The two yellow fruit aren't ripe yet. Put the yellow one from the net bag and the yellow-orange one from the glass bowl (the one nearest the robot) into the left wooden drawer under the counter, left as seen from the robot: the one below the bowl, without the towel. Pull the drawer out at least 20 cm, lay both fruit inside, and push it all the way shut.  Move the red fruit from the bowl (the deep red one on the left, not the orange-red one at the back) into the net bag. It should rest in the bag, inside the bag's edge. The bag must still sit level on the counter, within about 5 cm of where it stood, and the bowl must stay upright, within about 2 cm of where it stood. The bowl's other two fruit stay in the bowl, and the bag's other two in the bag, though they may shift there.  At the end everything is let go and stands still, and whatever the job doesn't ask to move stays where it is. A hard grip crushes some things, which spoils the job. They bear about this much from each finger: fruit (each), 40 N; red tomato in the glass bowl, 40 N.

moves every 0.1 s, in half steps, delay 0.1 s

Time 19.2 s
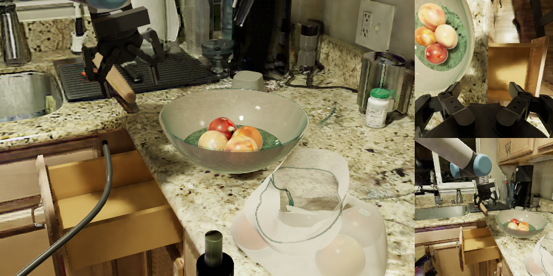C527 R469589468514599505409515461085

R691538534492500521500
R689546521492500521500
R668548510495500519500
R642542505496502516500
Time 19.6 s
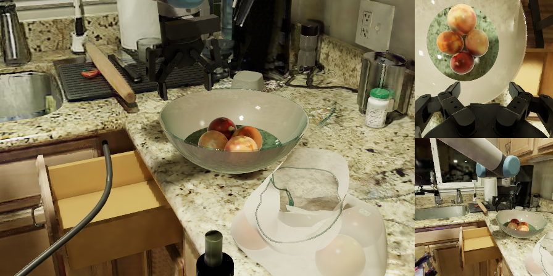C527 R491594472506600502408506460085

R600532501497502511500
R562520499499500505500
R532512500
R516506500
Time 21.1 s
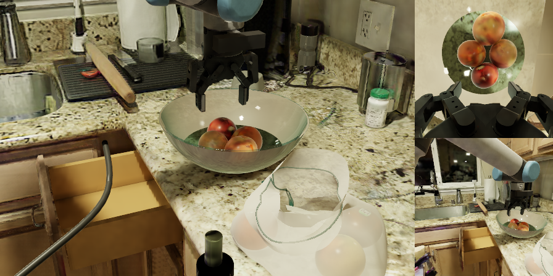C527 R506600472500600500408500460080

R502534499
R502538499
R500540500
R500534500
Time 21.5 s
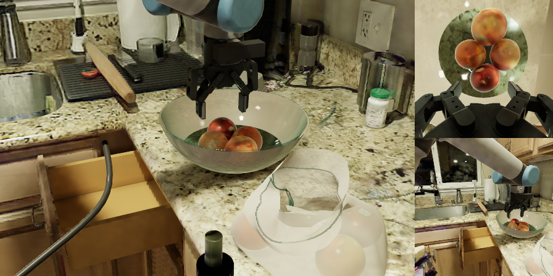C527 R506605472500600500408500460080

R500538500
R500542500
R500536500
R500540500
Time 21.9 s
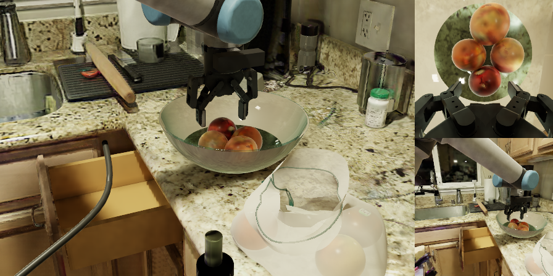C527 R506608472500600500408500460080

R500542500
R500536500
R500532500
R500528500
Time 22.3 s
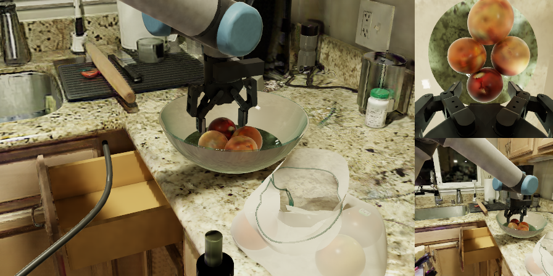C527 R506613472500600500408500460080

R500524500
R500522500
R500516500
R500512500
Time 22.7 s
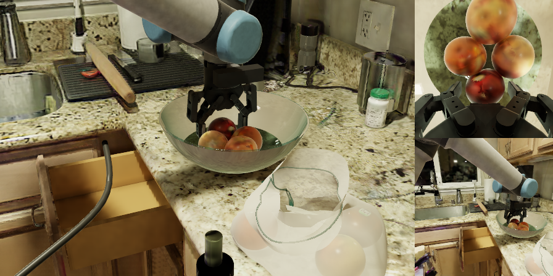C527 R506616472500600500408500460080

R500508500500500500460
R500506500500502500460
R500504500500502500460
hold
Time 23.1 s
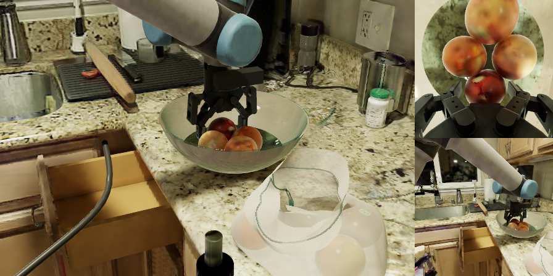C527 R506617472500600500408500461067

R500500500500500500464
R499500498500500500472
R499500498500500500474
R499500498500500500474
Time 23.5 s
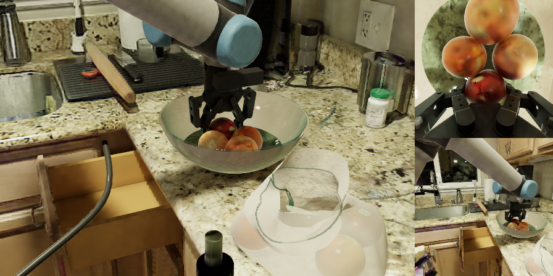C527 R506617472500600500408500461057

R499498498500500500475
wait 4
R500462496
R503426494
R512388472
R522360455
R537354425
R549358402
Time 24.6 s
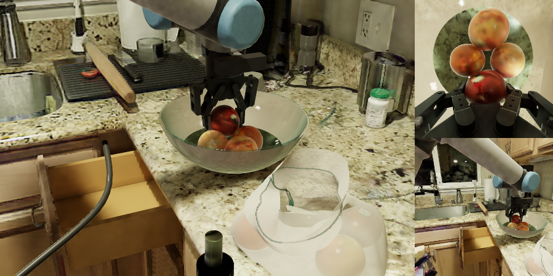C527 R508605468500600500408500461056

R541392416
R546400405
R550404396
R542424417
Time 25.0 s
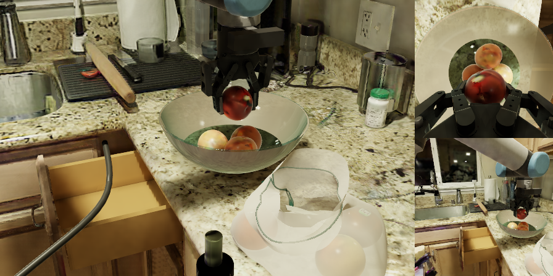C527 R514593457500600500408500461056

R529442439
R516460465
R508474482
R504480491
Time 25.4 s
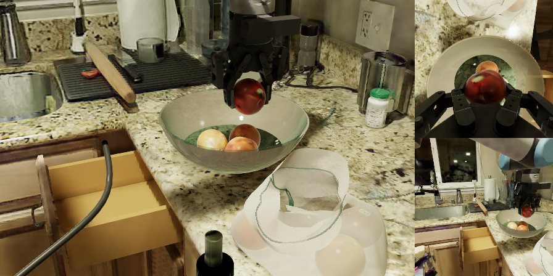C527 R517587450500600500408500461056

R502484496
R502486499
R500490500
R498496501
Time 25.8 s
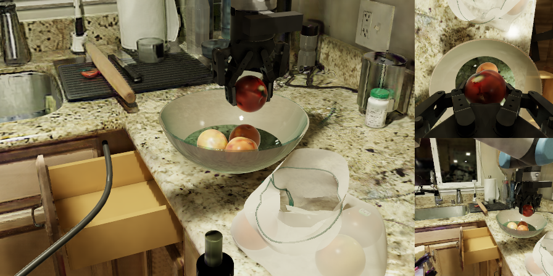C527 R517585449500600500408500461056

R498500501
hold
hold
R499504503
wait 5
R518504475
R556508414
R601512332
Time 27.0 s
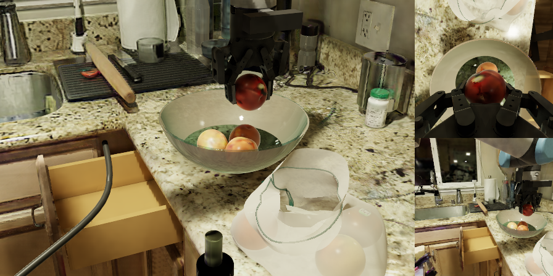C527 R518585449500600500408500461056

R631516256
R609512287
R601512274500502500490
R577508311
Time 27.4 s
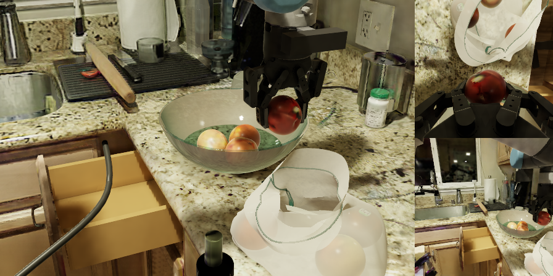C527 R532588423499600500408499461056

R552504360
R532500409
R516498449
R508496474
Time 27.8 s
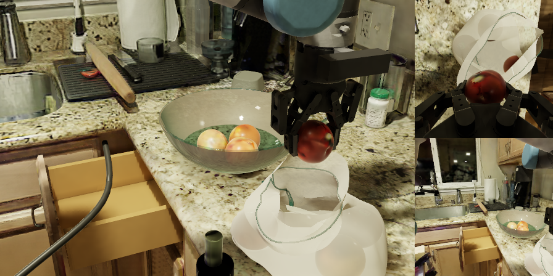C527 R538589408499600500408499462056

R505496485
R503496494
R501496497
hold
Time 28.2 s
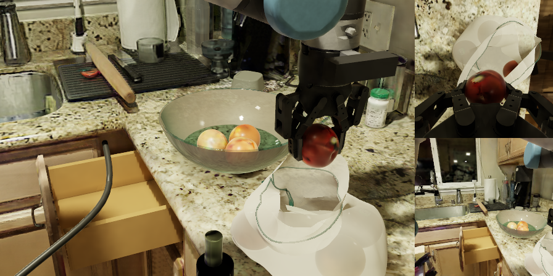C527 R539588406499600500408499462056

hold
hold
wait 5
R501514502
R502526503
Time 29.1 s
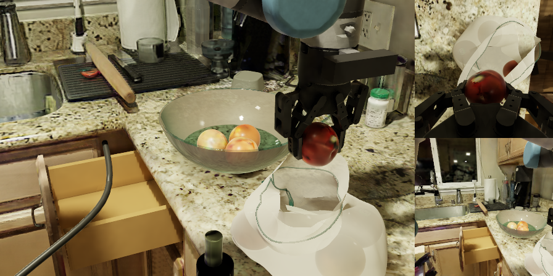C527 R539588406500600500408500462056

R501526502
R500534504
R500540504
R499534503
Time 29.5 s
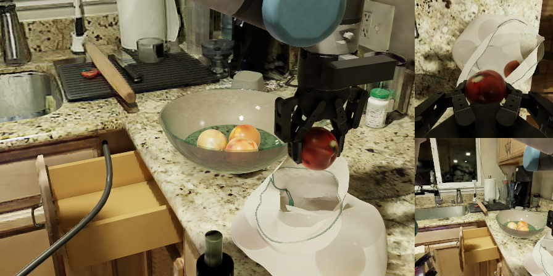C527 R539591406500600500408500462056

R499538503
R499542503
R501536502
R502540503
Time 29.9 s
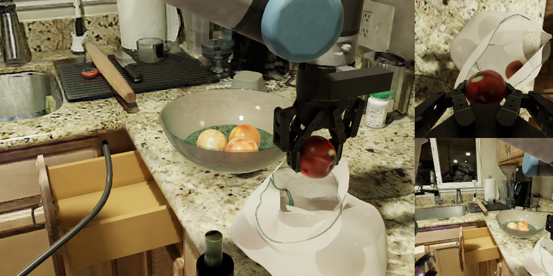C527 R539595407500600500408500462056

R500544504
R499536503
R499540503
R499542503
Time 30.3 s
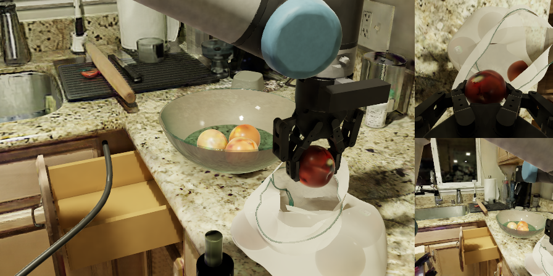C527 R539599407500600500408500462056

R501536502
R501540502
R501542502
R500536500
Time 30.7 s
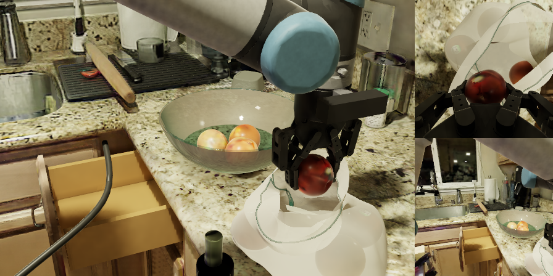C527 R539603408500600500408500462056

R500540500
R500544500
R500536500
R500540500
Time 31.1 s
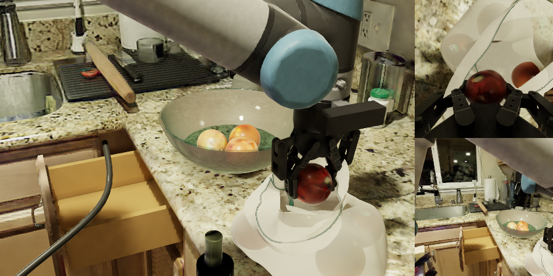C527 R539607408500600500408500462056

R499544498
R499536498
R499540498
R499542498
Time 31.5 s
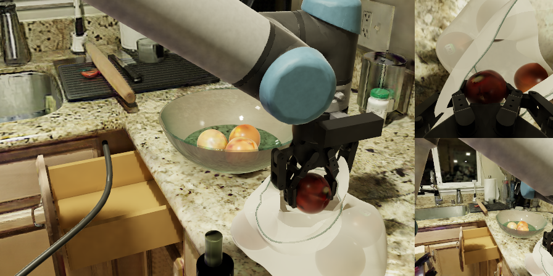C527 R539611408500600500408500462056

R499536498
R500534500
R500532500
R500528500
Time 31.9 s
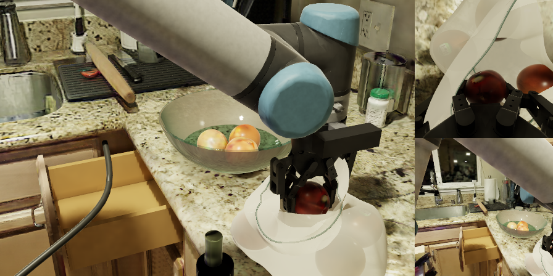C527 R539615408500600500408500462056

R499524498
R499518498500500500518
R499514498500500500518
R499510498500500500518
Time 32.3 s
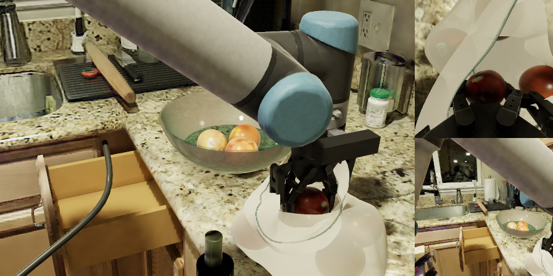C527 R539617408500600500408500462056

R499508498500500500518
R499506498500500500514
R499506498
R499504498
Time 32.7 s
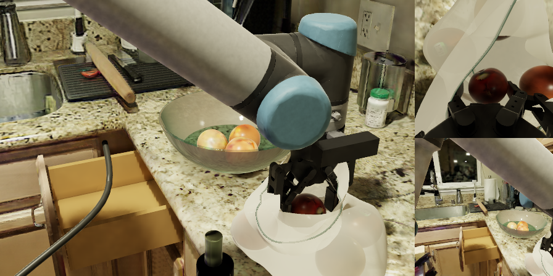C527 R539618408500600500408500462074

hold
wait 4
R501464495
R504430491
R511402459
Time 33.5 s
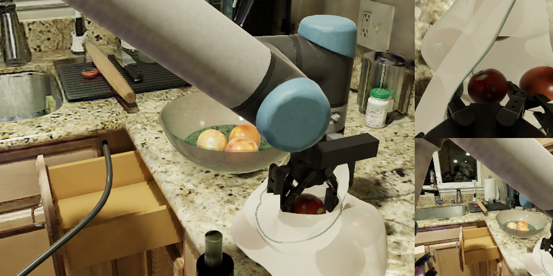C527 R539617407500600500408500462075

R518384432500502500500
R525380400500504500506
R530384378500506500506
R532388365500506500510
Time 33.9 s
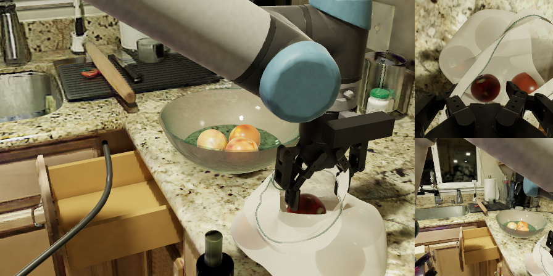C527 R541606400500600500407500462075

R533392358500506500510
R524416391
R516440425
R510462457
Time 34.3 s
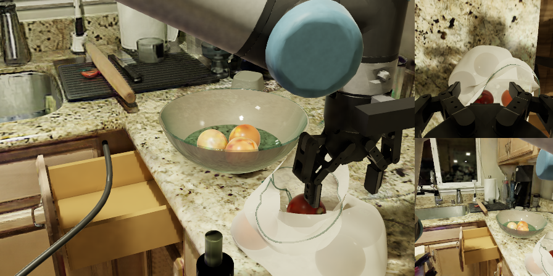C527 R545594383500600500406500465085

R504476479
R501484490
R500488496
R500490500
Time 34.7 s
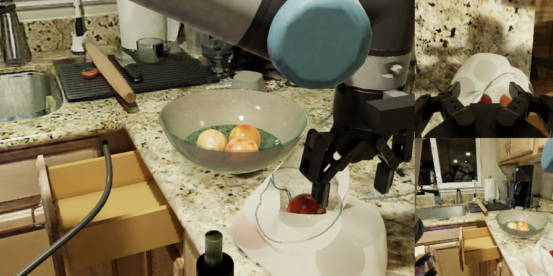C527 R546592381500600500406500465085

R500494500
hold
hold
hold
